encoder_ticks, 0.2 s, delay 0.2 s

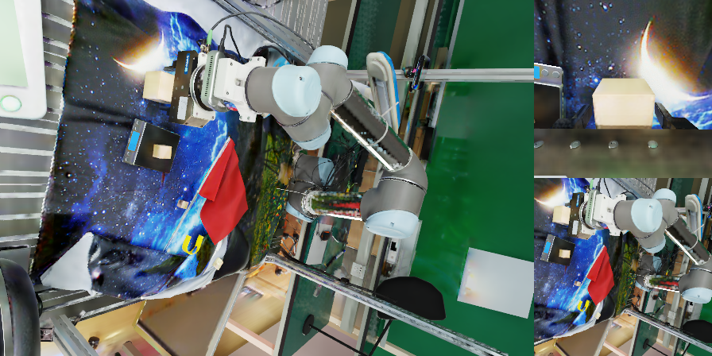R joints -22 -60 78 -108 -90 -22, 670 -148 41, 0 0 -100, 0 -100 0, 77. Camera 1069 -52 650, -81 10 -58, -59 -17 79
1799,1360,2932,820,1019,1803,77

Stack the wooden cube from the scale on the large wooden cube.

1798,1350,2907,855,1019,1802,78
